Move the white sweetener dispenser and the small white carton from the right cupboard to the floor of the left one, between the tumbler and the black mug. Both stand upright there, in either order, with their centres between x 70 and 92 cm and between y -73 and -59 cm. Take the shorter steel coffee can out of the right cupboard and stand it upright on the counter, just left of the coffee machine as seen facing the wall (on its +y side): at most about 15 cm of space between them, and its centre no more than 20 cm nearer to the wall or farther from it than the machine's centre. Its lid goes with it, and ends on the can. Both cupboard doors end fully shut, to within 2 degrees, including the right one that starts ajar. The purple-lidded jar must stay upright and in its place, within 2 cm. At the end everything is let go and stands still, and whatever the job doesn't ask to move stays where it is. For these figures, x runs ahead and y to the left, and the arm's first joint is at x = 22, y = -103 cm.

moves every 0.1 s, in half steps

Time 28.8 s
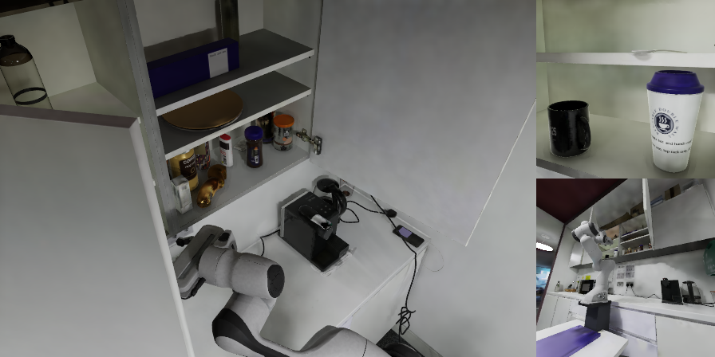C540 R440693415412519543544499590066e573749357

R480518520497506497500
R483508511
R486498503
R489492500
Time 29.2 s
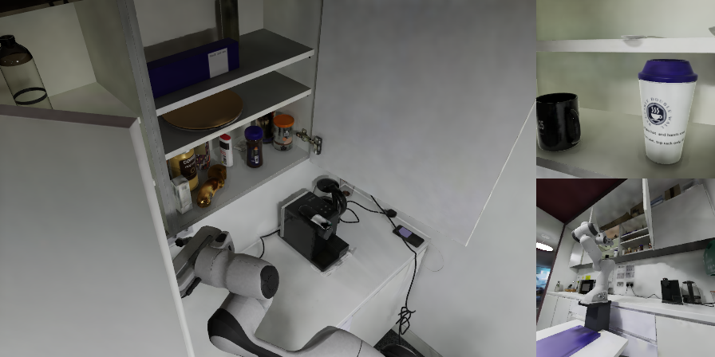C540 R438695418413521545546500589066e571749356

R493490498
R497490497
R497492497
R499494498
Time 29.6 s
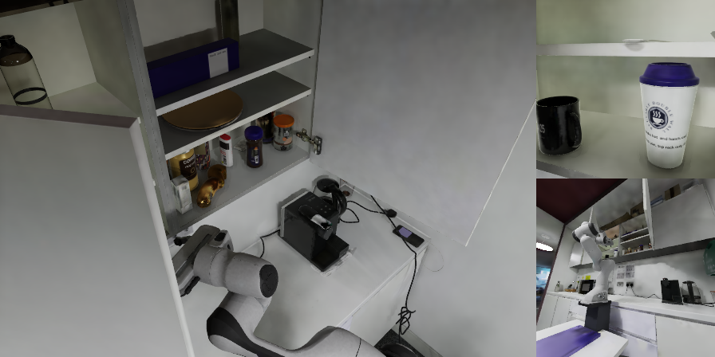C540 R437694417413520545546500589066e570748357

hold
hold
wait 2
R511502513499496498500
R521502529
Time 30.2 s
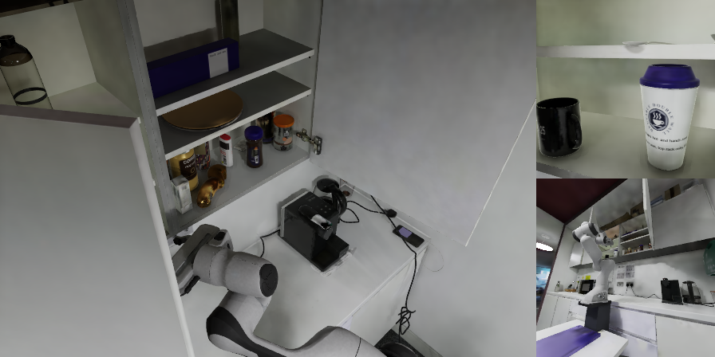C540 R438693418413520545546500589066e571748357

R535502551500492500500
R547504570502488499500
R547510572504488499500
R546512575503486501500
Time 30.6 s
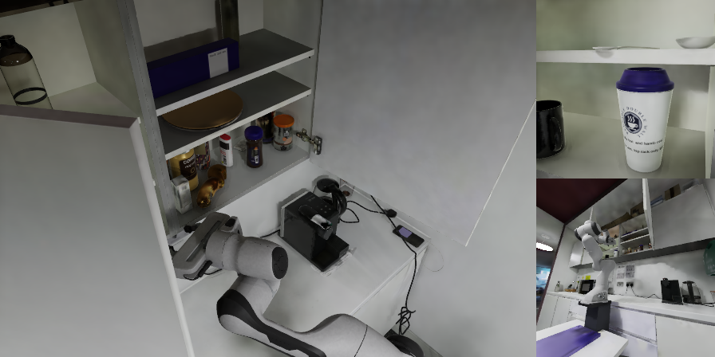C540 R444692428412520543544501590066e574746362

R544512575503486501500
R545512577503486503500
R536510559503486503500
R534510560503486503500
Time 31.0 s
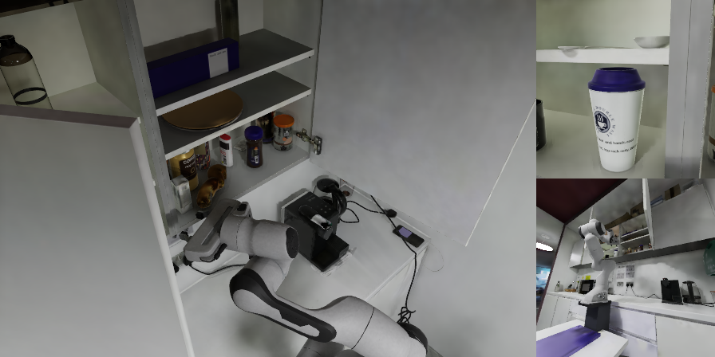C540 R450693440410519539540500592066e579745370

R536508564503486503500
R539508573502486506500
R532508559502488506500
R529508562502486506500e532500559
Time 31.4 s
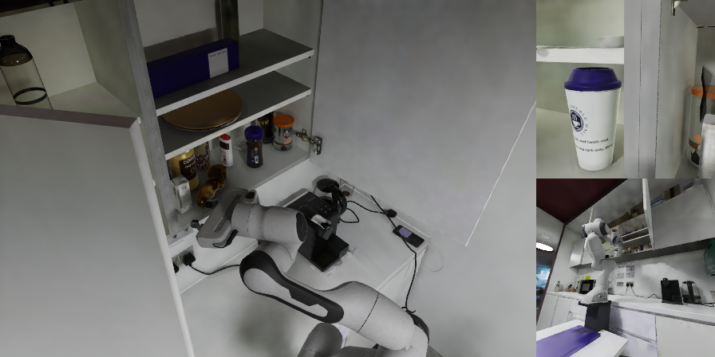C540 R455693451408519536536500593066e583744377

R526508567502484506500e529500564
R528506577502484506500
R523504564502486506500
R518500568500486506500
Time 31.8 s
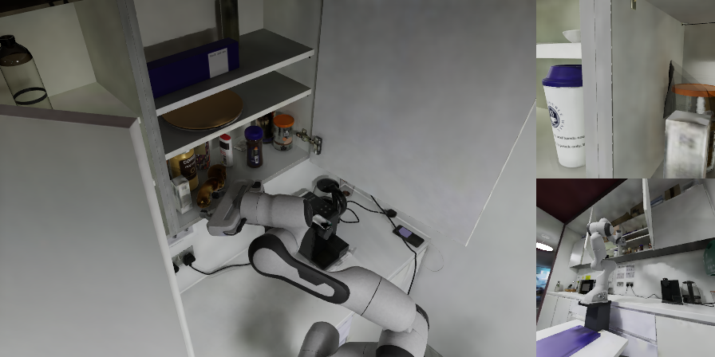C540 R458695462407518531532500595066e586744386

R511498571500486506500
R510496579502486506500
R506496568502488506500
R494496560500488506500
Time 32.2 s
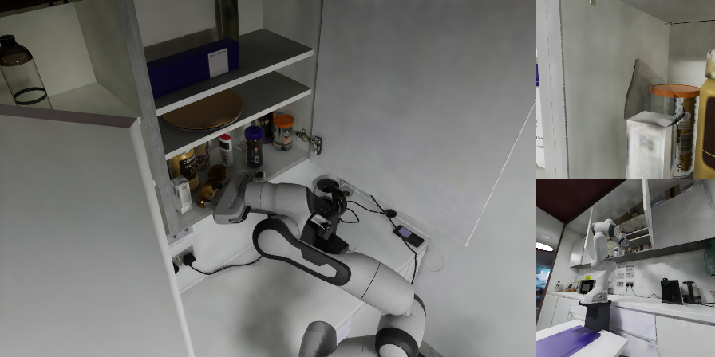C540 R460696473405517528528499596066e586742395

R485496548500488506500
R481496541500490506500
R483496536500490506500
R486494533500492506500
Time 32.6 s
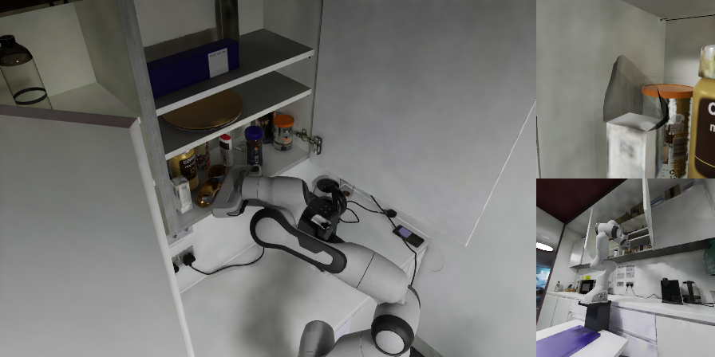C540 R456697479405516525525499597066e585741401

R494494524500494506500
R494492519500494506500
R492494513500496506500
R490494512500496506500
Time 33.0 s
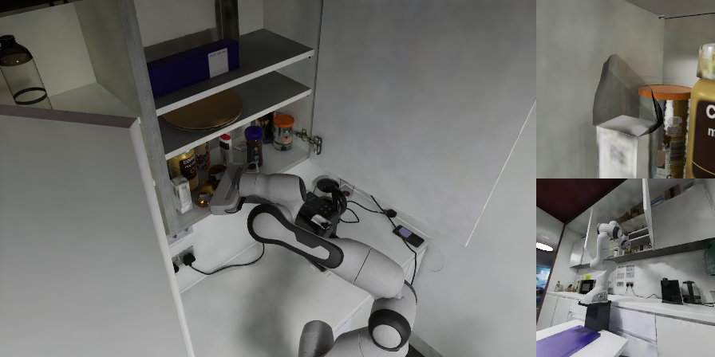C540 R454697481404517524524499597066e583739403

R488496513498496507500
R488496513498496507500
R494496513498496507500
R500494511500496506500
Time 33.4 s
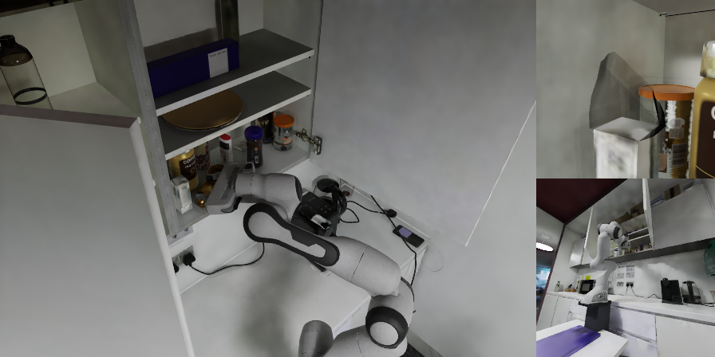C540 R452697482404517524524499597066e582738404

R505492509500496506500
R506492506500496506500
R508494505500496506500
R506494506500496506500
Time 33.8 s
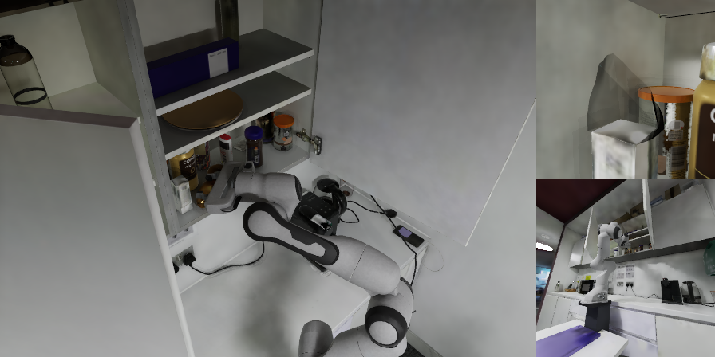C540 R452697482404516524524499597066e581738405

R506496504499496504500
R505496502
hold
hold
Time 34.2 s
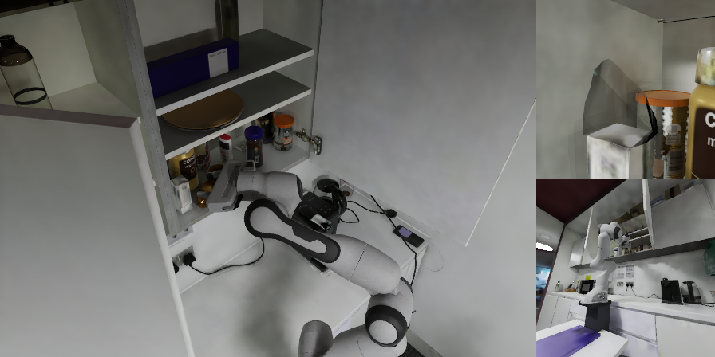C540 R452696483404514523523499597066e581738405

hold
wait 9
R485504501
R470504506
R445508512
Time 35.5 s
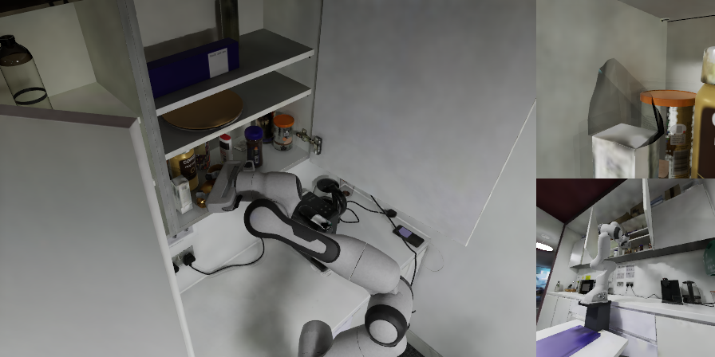C540 R451697482403514521521500598066e581738406

R427512520
R432508525
R432504529501506502500
R440500528501506502500
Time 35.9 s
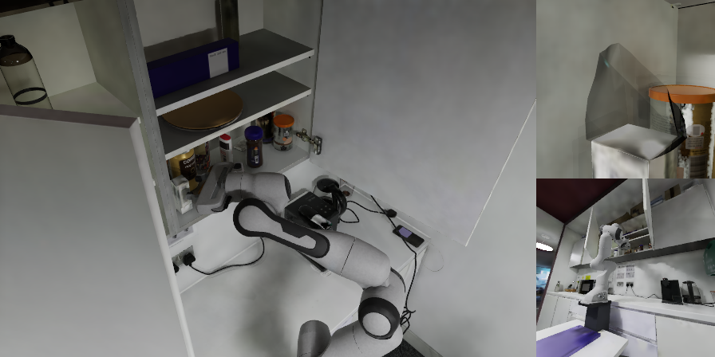C540 R443699483403515519520500598066e576736410

R448498525501506502500
R453498523503506501500
R461498521503506503500
R467498520503506503500
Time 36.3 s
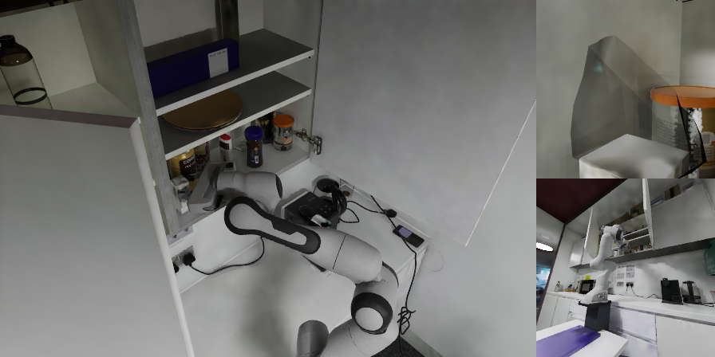C540 R437699485403515519520500598066e572734412

R471498519501506504500
R471498519501506502500
R470498517501506502500
R470498517503506501500
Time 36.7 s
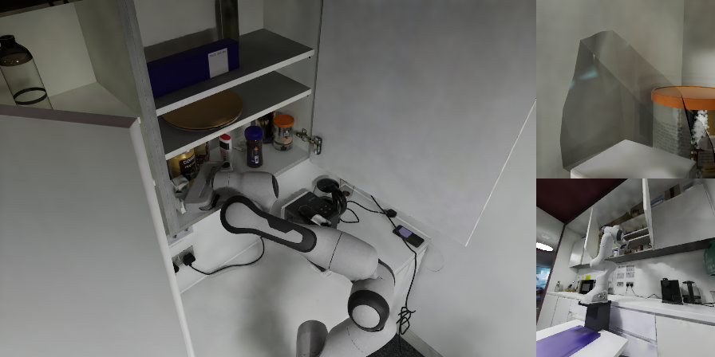C540 R435700485403515519519501598066e570733413

R476498517503508501500
R480498516503508501500
R486498516501508504500
R488496515501506504500
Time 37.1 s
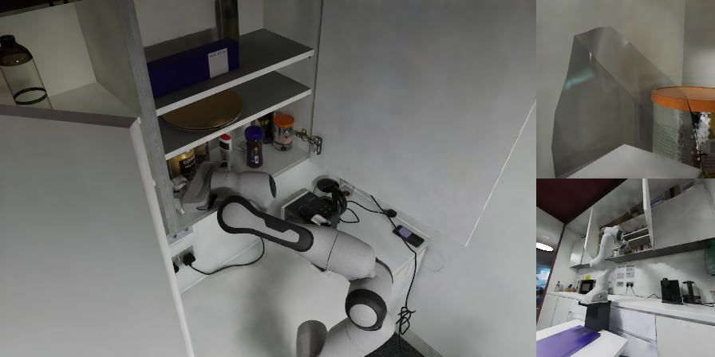C540 R433700486403515520520500598066e569732414

R490496512501506504500
R490498512501506502500
R491498510
R492500507
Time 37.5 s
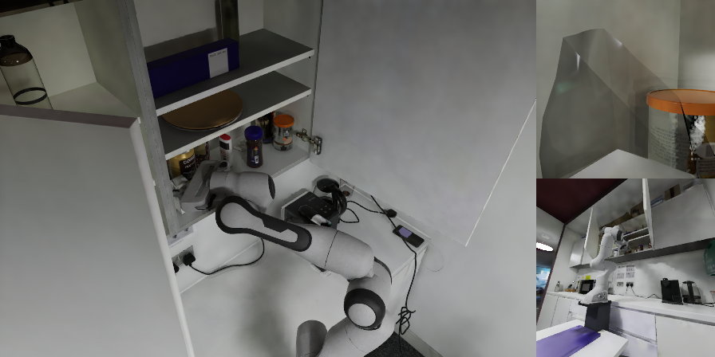C540 R432699487403514522522500598066e568732414

R493500505
R499500503
hold
hold
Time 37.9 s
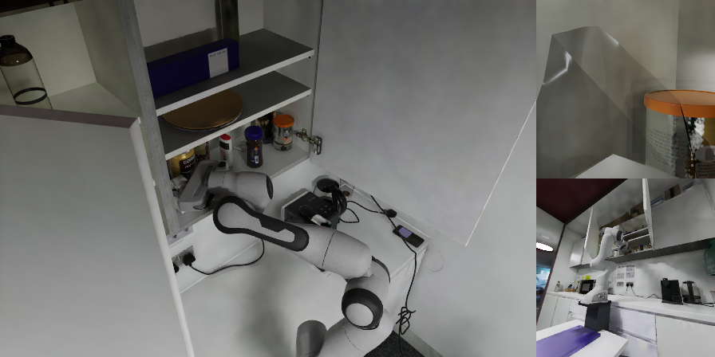C540 R432699488404514523523500597066e566731414

R504500499
hold
hold
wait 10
R503500497500498500495
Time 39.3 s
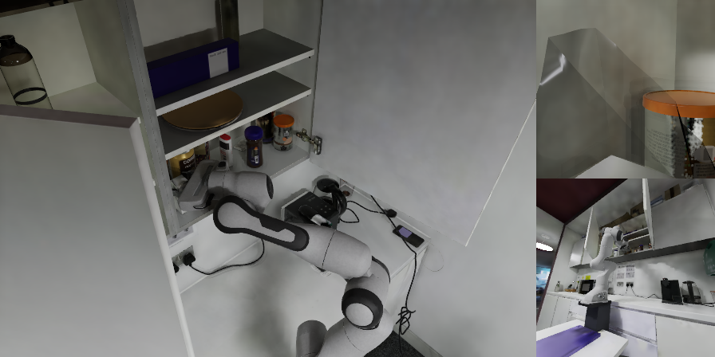C540 R432699488404514523523500597064e566731414

R503500497500498500495
R503500497500498500490
R503500497500498500490
R504500499500498500490
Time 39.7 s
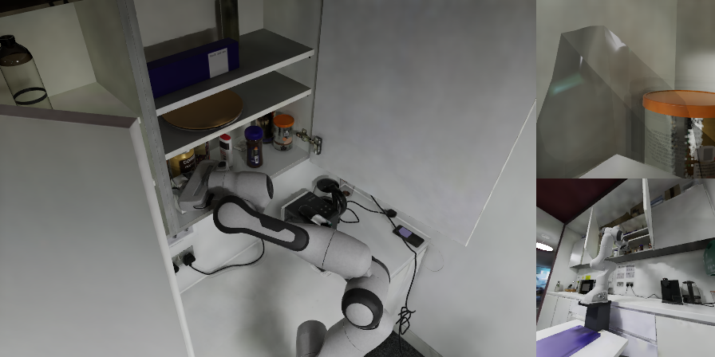C540 R432699488404514523523500597052e566731414

R503500497500498500490
R503500497500498500495
R502500499502500499495
R502500499502500499495
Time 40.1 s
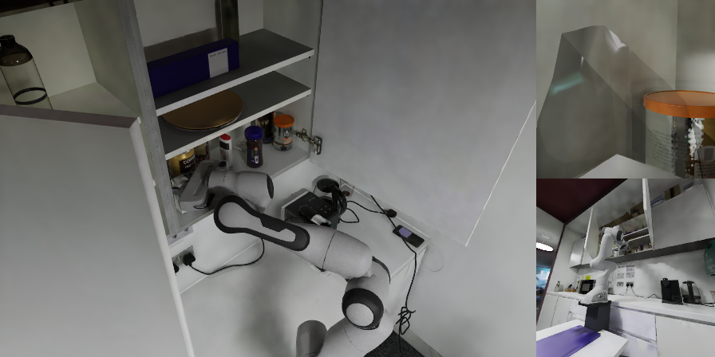C540 R432699487403514522522500597051e567732414

R502502499502500499505
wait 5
R504488499
R510476498
R531464491
R548452487
R570454477502506499500
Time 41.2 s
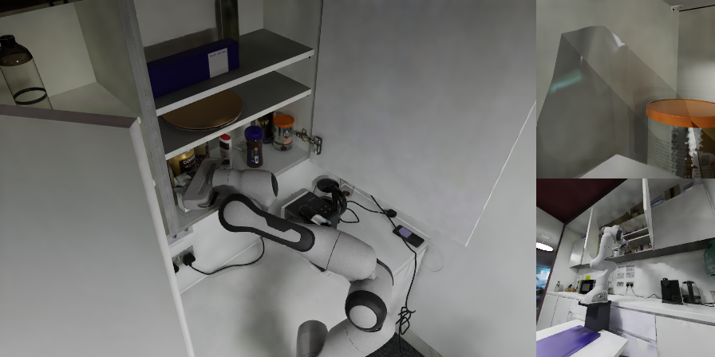C540 R436696486403513521521499598051e570733411

R583462470499508498500
R590476450497514499500
R593492434497518497500
R570504411497526497500
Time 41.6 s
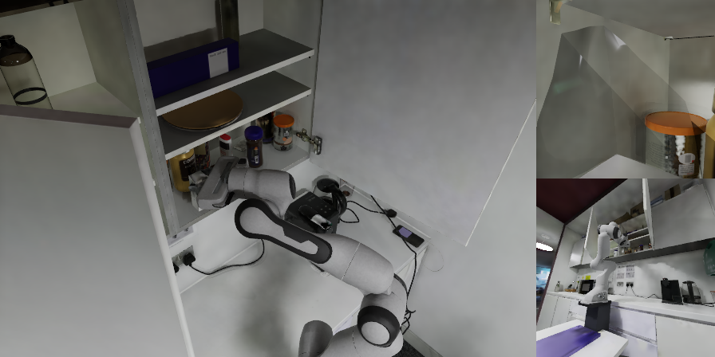C540 R449690479404512526526499596051e576736401

R547512394497530497500
R500516377497536497500
R462518371497542499500
R423516375498544501500
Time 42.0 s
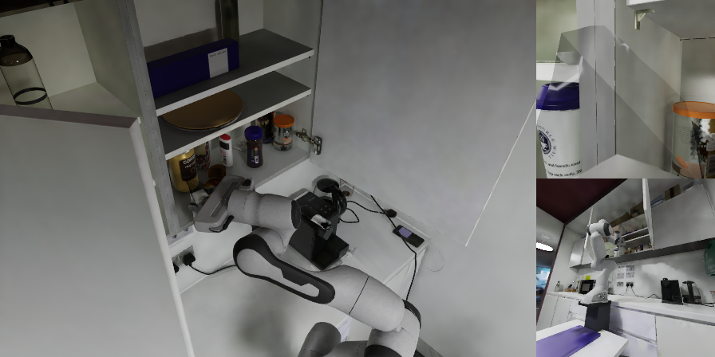C540 R449691458409514539539499592051e576739381

R399514381500544500500
R382510392499542503500
R374504399499542504500
R367494408499538504500
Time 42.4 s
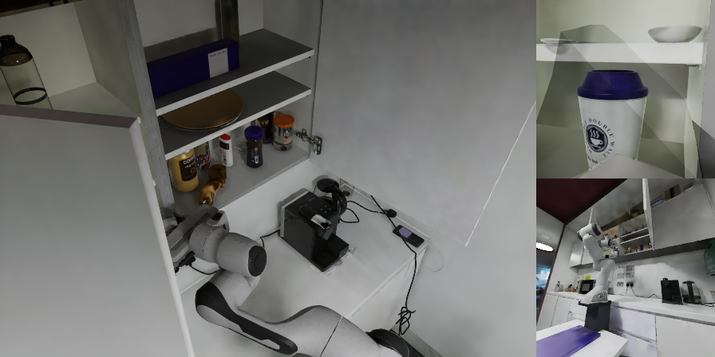C540 R431695437418516555555498583051e560741360

R360484413500536506500
R370480430499530504500
R380478444498526505500
R402474463498520505500
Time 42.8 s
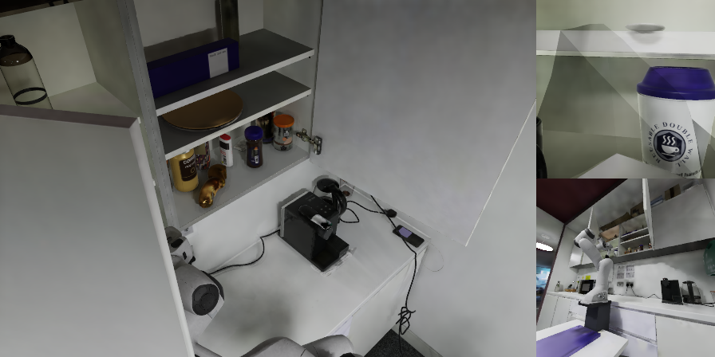C540 R411697424426515565566497575051e540745349

R416472475498516507500
R433470486498512507500
R444470493496510508500
R464472500496508508500
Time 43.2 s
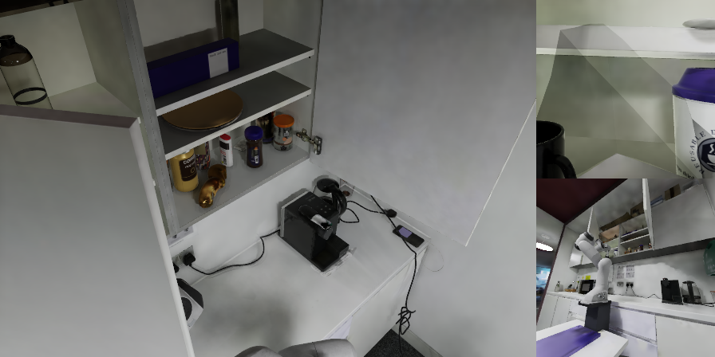C540 R401697420429515569569497572051e530747347

R481472505496506508500
R490472508496504508500
R496472508496504508500
R496474508496504508500
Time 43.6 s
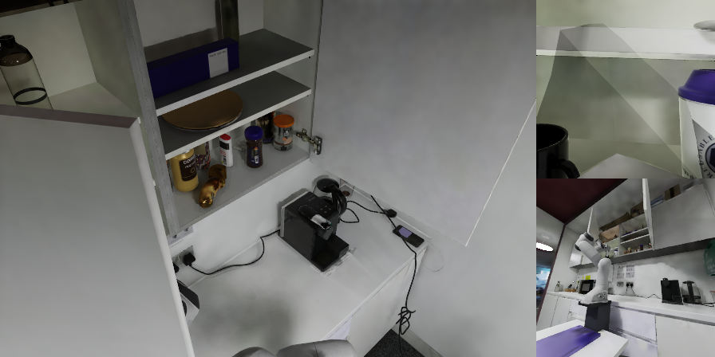C540 R399696419429515569570497572051e528747347

R496474508496504508500
R497478510498502505500
R496484508
R496492506
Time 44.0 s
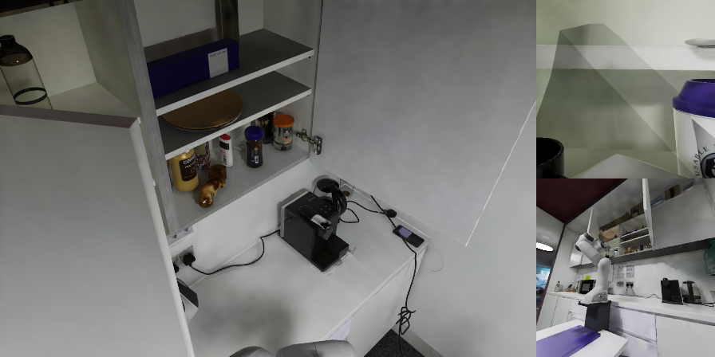C540 R399694420431513571571499570051e527747348

R495496504
R494500502
R496502501
R496502499
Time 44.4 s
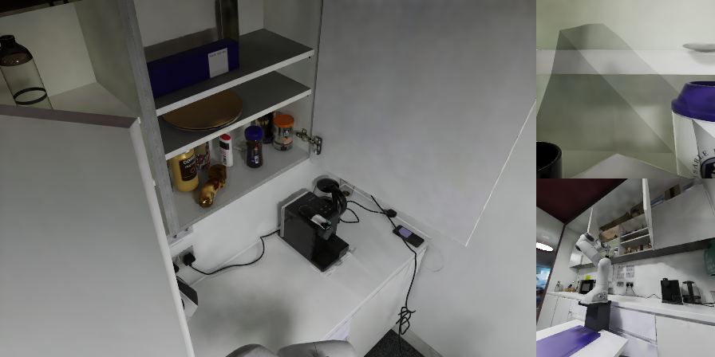C540 R399693421430513571571500570051e527746348

R497504497
R498504494
R498504494
R498504494
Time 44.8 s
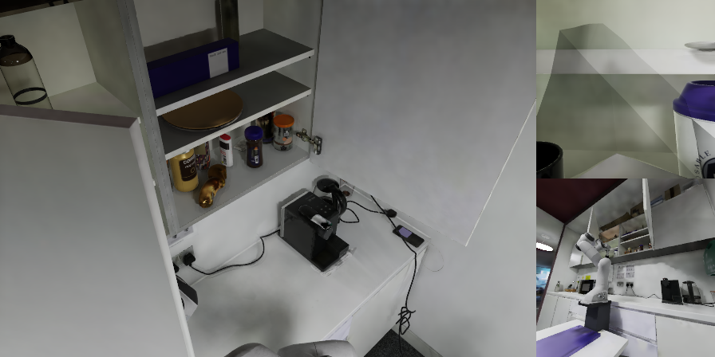C540 R399693421430514570571500571051e527746349

R499504498
R500502500
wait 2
R490504512
R478506521
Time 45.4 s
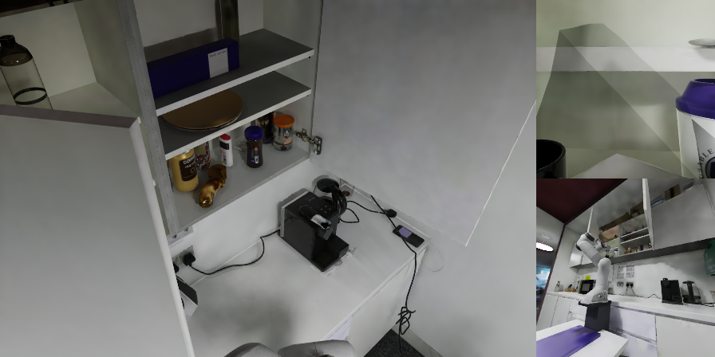C540 R398694421430514570570500571051e526745350

R457508541
R438506559
R444496552
R440492558
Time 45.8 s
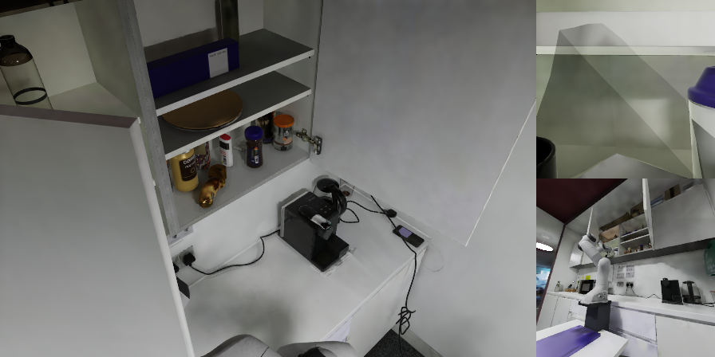C540 R392697427430516569570499571051e522743353

R439490556
R451490541
R453492540
R456492537
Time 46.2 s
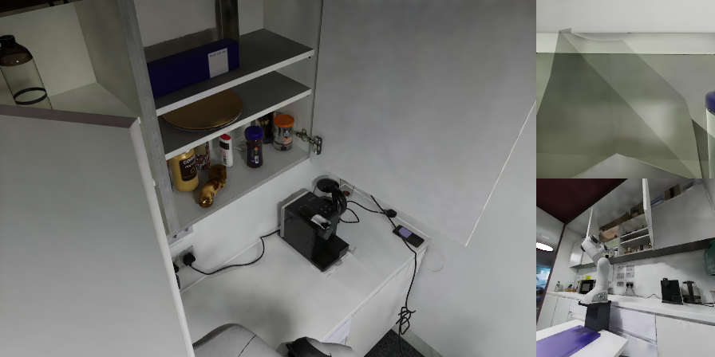C540 R385697433430516569570499571051e515741358

R466492529
R468494529
R472496527502502506500
R471498525
